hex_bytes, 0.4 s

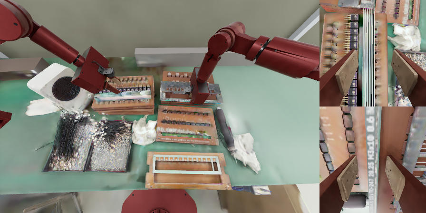R 167 466 302, -1 100 -1, 6 1 100, 34. L -176 357 293, 50 87 3, 6 0 -100, 42. Base. Head 0 61. Camera 547, 0 87 49, 100 -1 0

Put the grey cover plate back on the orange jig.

7FF7FD8368008008008E58008008008008008006D2800800800800800
